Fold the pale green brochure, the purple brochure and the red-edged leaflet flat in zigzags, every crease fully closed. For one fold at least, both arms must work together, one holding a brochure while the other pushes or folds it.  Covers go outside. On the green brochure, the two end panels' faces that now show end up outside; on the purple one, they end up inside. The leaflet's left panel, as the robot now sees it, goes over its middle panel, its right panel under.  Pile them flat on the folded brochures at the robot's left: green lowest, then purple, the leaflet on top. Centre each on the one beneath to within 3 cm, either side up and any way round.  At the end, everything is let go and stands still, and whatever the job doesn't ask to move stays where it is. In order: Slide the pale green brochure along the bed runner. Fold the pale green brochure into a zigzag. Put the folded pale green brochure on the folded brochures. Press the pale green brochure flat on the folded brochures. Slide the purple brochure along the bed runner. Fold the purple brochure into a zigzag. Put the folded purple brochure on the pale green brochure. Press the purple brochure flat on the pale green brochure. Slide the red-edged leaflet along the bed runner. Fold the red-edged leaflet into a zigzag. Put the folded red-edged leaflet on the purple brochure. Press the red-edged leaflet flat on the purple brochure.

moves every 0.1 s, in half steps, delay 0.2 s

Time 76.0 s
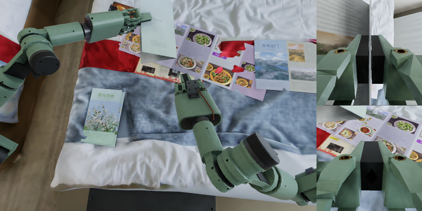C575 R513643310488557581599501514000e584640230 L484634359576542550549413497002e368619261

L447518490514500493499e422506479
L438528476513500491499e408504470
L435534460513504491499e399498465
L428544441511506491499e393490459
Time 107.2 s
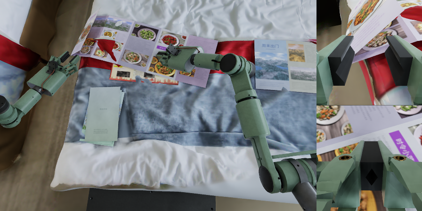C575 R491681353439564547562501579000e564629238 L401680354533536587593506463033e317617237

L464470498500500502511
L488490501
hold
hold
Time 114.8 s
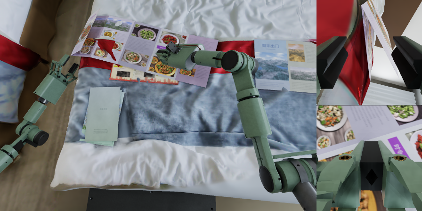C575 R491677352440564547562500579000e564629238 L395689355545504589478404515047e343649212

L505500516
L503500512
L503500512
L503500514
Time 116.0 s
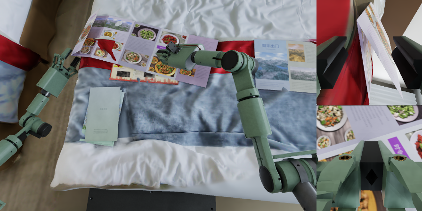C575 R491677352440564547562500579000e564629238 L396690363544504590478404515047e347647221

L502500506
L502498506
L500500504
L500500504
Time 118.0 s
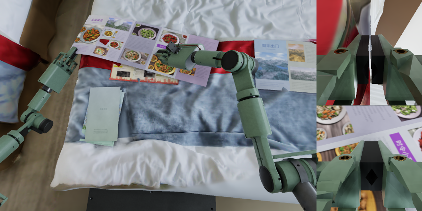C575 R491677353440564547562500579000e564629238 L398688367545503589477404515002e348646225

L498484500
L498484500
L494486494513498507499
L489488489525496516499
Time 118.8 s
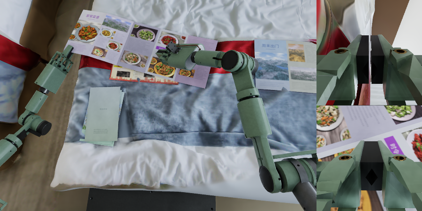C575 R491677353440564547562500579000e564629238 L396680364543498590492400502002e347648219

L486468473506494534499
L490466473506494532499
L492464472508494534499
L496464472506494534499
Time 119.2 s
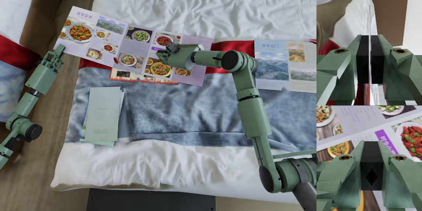C575 R491677353440564547562500579000e564629238 L393671359539503592518402495002e345652206

L498466474506494534499
L498466474506494534499
L500466474504492534499
L502466474504492534499
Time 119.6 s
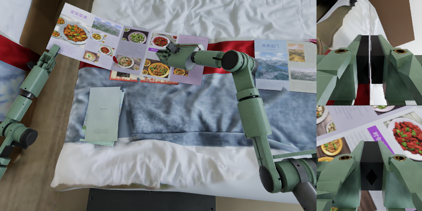C575 R491677353440564547562500579000e564629238 L392663354534507594543410491001e351655197

L504472474504494534499
L504472474504494534499
L508470473504494534499
L510470475504494534499
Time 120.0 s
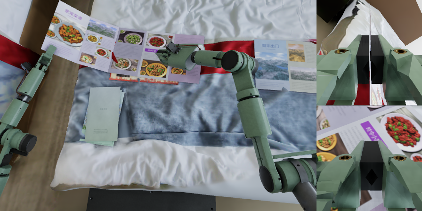C575 R491677353440564547562500579000e564629238 L393656348527511596565425490001e358658191

L512472475504494536499
L512476477502494534499
L514478477502494534499
L514478477502494534499
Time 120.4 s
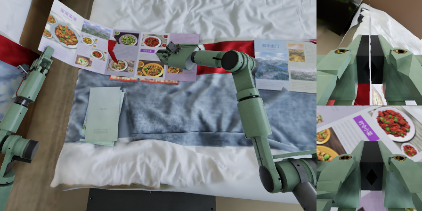C575 R491677353440564547562500579000e564629238 L395649343519514597583445492001e365659187

L516478477502494534499e502500498
L517482479502494534499e490498503
L511490487501496522499
hold
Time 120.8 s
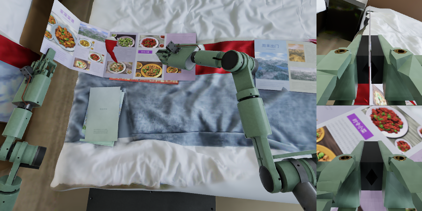C575 R491677353440564547562500579000e564629238 L399645338511516598594467495001e370660185

hold
hold
hold
R497504488e503512490
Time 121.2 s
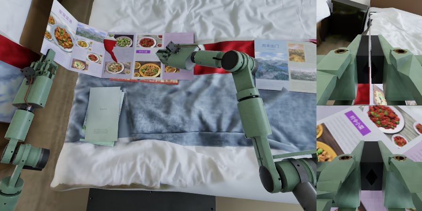C575 R491677353440564547562500579000e564630237 L400644337509516598596474496001e369659185

R487514455500502500500e514540463
R473522422e520558443
R471524424498500500500e517548449
R486512465e507520480
R495504492
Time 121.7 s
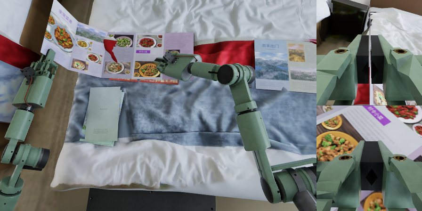C575 R488680342440564548563501578000e566636231 L400644337509516598596474496001e369659185

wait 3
R500502500
R500504500
R500504500
R500506500
R500506500
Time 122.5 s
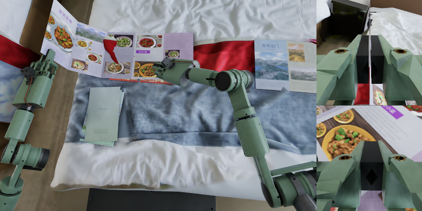C575 R487681340440564548563501578000e567639229 L400644337509516598597474496001e369659185

R502506500
R502506500
R500506500
R500506500
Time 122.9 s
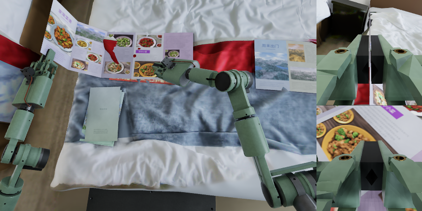C575 R487681340440564548563501577000e567639229 L400644337509516598597474496001e369659185

R502508498
R502508498
R502508500
R500500500
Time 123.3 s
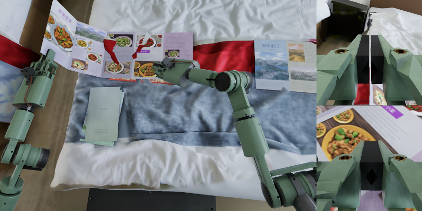C575 R487681340440563548563501577000e567639229 L400644337509516598597474496001e369659185

R500500500
R500504500
R500504498
hold
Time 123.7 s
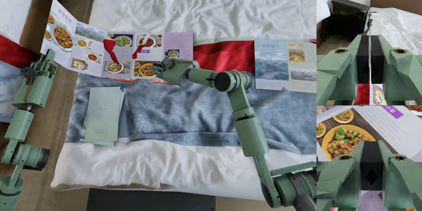C575 R487681341440564548563501577000e567639229 L400644337509516598597474496001e369659186

R502504500
L522460501498500504499
R502504498 L544418499499500510499
L568408499503502510499e505492578
R500504498 L578422499503500510499e513488581
L554448500500500506499
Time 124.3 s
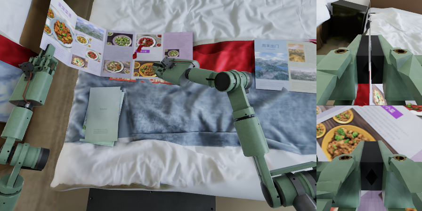C575 R487681341440563548563501577000e567639229 L406634336508517598598478496001e371659192

L532472500500500504499
R502504498 L524484500
L524484500e484490535
L526484500500500502499e477488542
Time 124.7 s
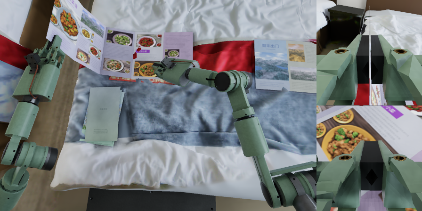C575 R487681341440563548563501577000e567639229 L416625336507517598599483496001e374657203

L526484500
L526484498502502504499
L522486499e496492526
L522494501e494490532
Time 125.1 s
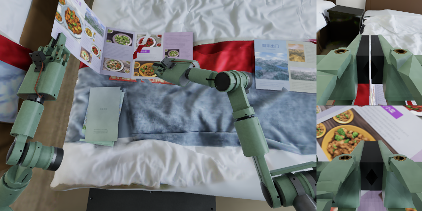C575 R487681341440563549563501577000e567639229 L422622336507517598599485496001e373656209

L526496500500500504499
L528496500
L528496500500500502499e506490528
L528498498e500488530
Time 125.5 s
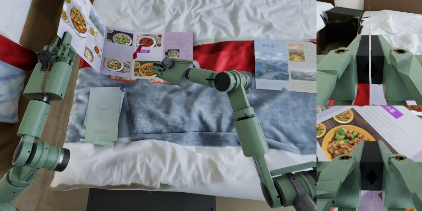C575 R487681341440563549563501577000e567639229 L427621336507517598599487496001e374654214

L530496500500500504499
L528498500
L524498498500500502499
L524502498e498488526
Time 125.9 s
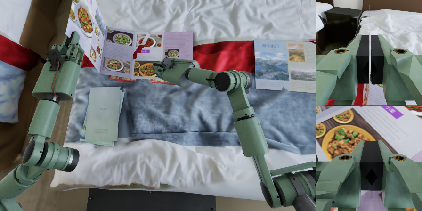C575 R487681341440563548563501577000e567639229 L433621336506517598599489496001e376653218

L526506500500500502499e492488531
L524508502
L526508500500500504499
L528508498
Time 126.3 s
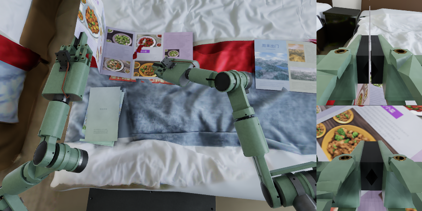C575 R487681341440563549563501577000e567639229 L438622335506517598599490496001e377651222

L526508498e501490520
L526508498500500502499e498488526
L522506501
L524510500
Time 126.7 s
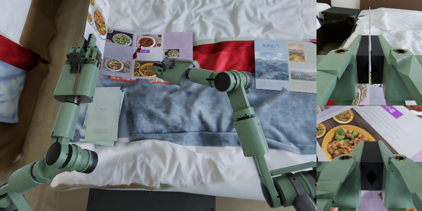C575 R487681341440563548563501577000e567639229 L444623335506517598600491496001e380650224

L524514500
R502504500 L524514500500500502499e501490518
L524514500e498488524
R500504498 L524512498502502504499
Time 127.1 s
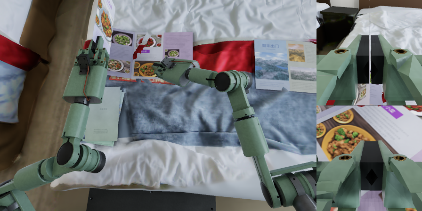C575 R487681341440563548563501577000e567639229 L449626335505518598600492496001e382649226

R500504498 L522512499
L524516500
L524514498
L522514499500500502499e507488522
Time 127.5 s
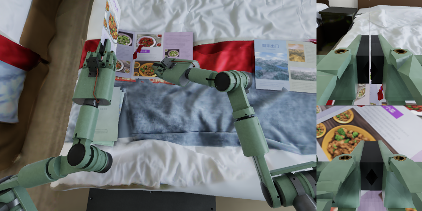C575 R487681341440563548563501577000e567639229 L454630335505517598600494495001e383647228

L522514501e506484526
L520514503
L522516501500500502499
R502504498 L522516499
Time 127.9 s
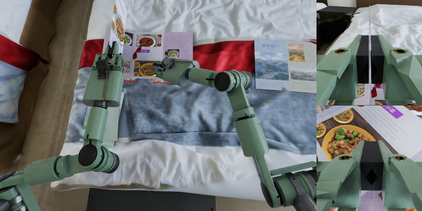C575 R487681341440563549563501577000e567639229 L459633335505517598600495495001e385646231

L522516499500500502499e511488517
R500504498 L522518499e509486521
L520512501
R502504498 L518516501
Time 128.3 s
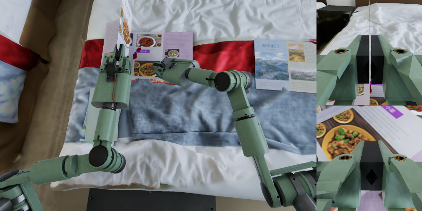C575 R487681341440563548563501577000e567639229 L464636334505517598600495496001e388645232

L518520499500500502499
L518522499e511490513
R502504498 L518522501e509486517
L520518501500500504499
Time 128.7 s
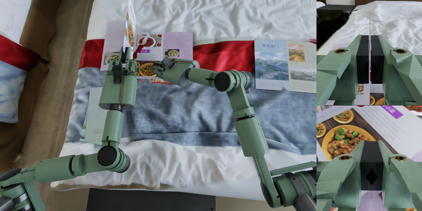C575 R487681341440563549563501577000e567639229 L467640334505517598600497496001e390644233

L518520499
L518520499
R500504498 L516518501e509490513
R500504498 L508522499e501490516
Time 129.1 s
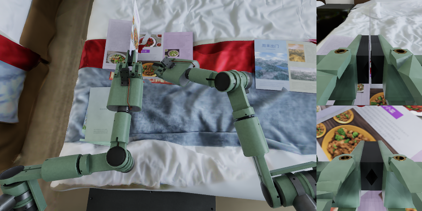C575 R487681341440563549563501577000e567639229 L471645334504518598600499496001e392642235

R502504498 L502524500500500502499
R502504498 L500526500
L500528502
L500528500500500502499
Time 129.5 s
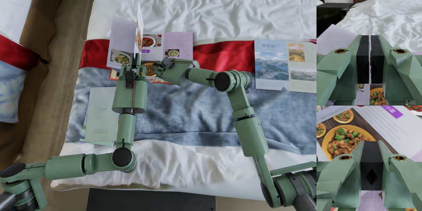C575 R487681341440563549563501577000e567639229 L473650334504518598600499496001e394641236

L500528500e497494508
R500504498 L500528500e497492512
L500524500
R502504498 L500512500500500502514
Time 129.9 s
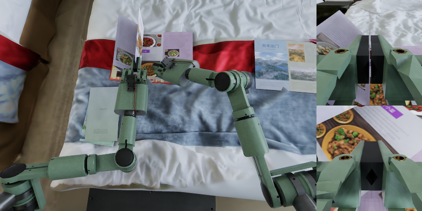C575 R487681341440563549563501577000e567639229 L473656334504518598600499496001e393641236

L500502500500502502512
L500500500500500500511
hold
hold
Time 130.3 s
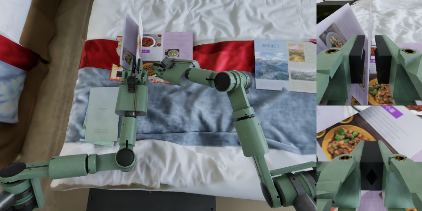C575 R487681341440563549563501577000e567639229 L472658334504517598600500496011e393641236

hold
hold
L500452500
L500406500
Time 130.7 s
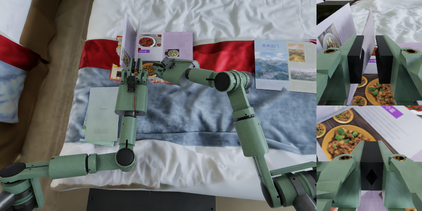C575 R487681341440563549563501577000e567639229 L472658334504517598600500496012e393640237

L500422502502500500540
L500462502500500500540
L498486502500500500540e497490516
L500498500500500500534e497492512
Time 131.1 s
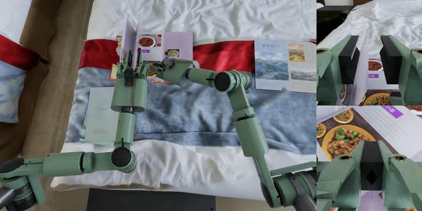C575 R487681341440563548563501577000e567639229 L473644334504517598600500496032e393638240

L500498500500500500522
L500498500500500500512
hold
hold
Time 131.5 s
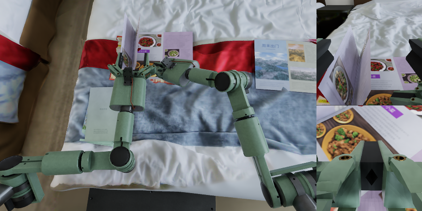C575 R487681341440563548563501577000e567639229 L473644334504517598600500496073e393637241

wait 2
L498502506e500498502
L491504521494496502500e505492510
L481508539488492507500e511482521
L476512556485490509500e514472529
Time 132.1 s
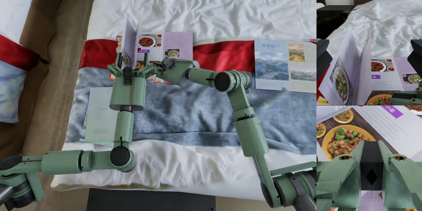C575 R487681341440563548563501577000e567639229 L472643334504517598600500496075e393637242

L468512566479490509500e518464535
L465512571473488510500e521456541
L467512568470488508500e525448544
L470510562466490504500e525442544
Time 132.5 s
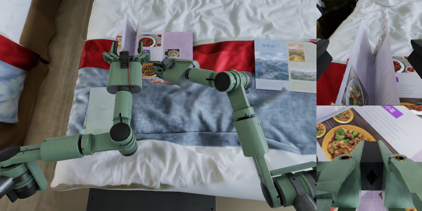C575 R487681341440563548563501577000e567639229 L465647348494532595600509504075e396630248

L479508551464492500500e525438544
L491504539462496497500e527434542
L500498526462500495500e527432538
L513494515463502490500e526432534
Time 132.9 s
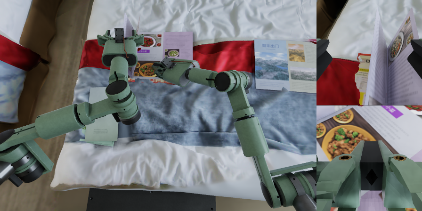C575 R487681341440563548563501577000e567639229 L459650360486555582599514508075e402618258

L524490504465504488500e526434530
L534484496469506486500e522440525
L537482489473508486500e517448519
L535480488479506487500e515456515
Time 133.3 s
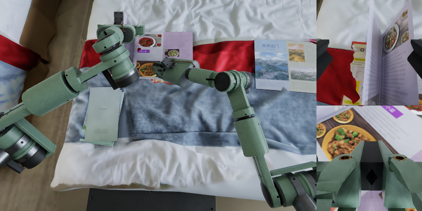C575 R487681341440563548563501577000e567639229 L462650362492576564600509502075e407604264

L529484488485504491500e511468509
L518490493492504495500e504482506
R500504498 L508496497e500496502
hold
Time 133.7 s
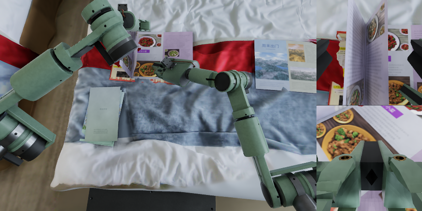C575 R487681341440563548563501577000e567639229 L468646360501585553600501497075e410596267

hold
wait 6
R500476498
R502448498
R502464500
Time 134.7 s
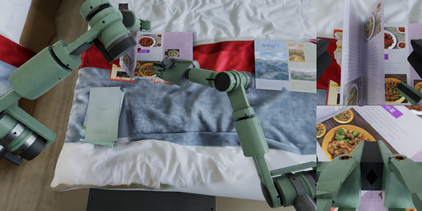C575 R487681340440564548563501577000e567639229 L469646360502585552600500497075e410595267

R500490502
hold
hold
hold
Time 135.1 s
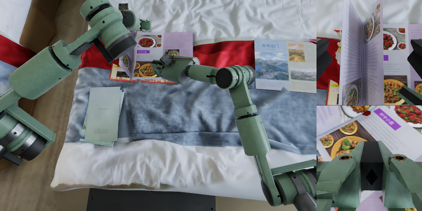C575 R486675340440564548563501578000e567638230 L469646360502585552600500497075e410595267

L496510500
L492520501
L492524501
L492522501
L492520499
L494518498
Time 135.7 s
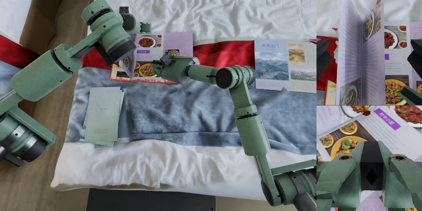C575 R486675340440564548563501578000e567638230 L469649360502585552600500496075e409597267

L496514500e484500505
L498512500e484496507
L498512502
L500512500
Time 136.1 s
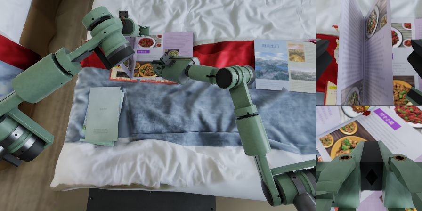C575 R486675340440564548563501578000e567638230 L467653359502585552600500496075e407599267

L500510500
L500510500
L500510500
L500508500
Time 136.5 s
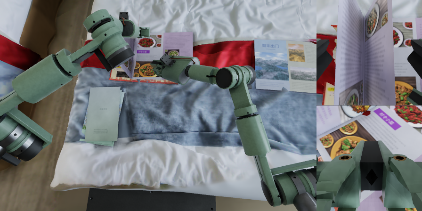C575 R486675340440564548563501578000e567638230 L467655360502585552600500496075e407599267

L500506500e490496505
L500506500e488494505
L500506500
L500506500
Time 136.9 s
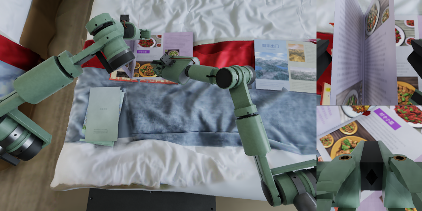C575 R486675340440564548563501578000e567638230 L467658359502585552600500496075e406599267

L500504500
L500504500
L500506500
L500506500
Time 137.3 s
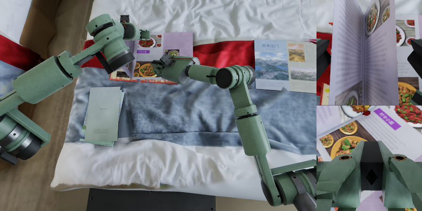C575 R486675340440564548563501578000e567638230 L467658360502585552600500496075e406599267

L500504500
L500504500e490494505
L500506500e490494505
L500504500
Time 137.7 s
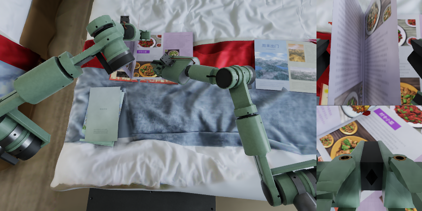C575 R486675340440564548563501578000e567638230 L467659360502585552600500496075e406599267

L500504500
hold
hold
hold
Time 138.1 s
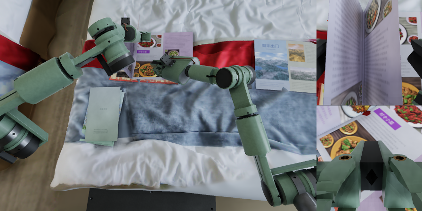C575 R486675340440564548563501578000e567638230 L467660359502585552600500496075e405599268

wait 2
L500500500500500500460
L500500500500500500460
L500500500500500500460
L500500500500500500460
L500500500500500500473
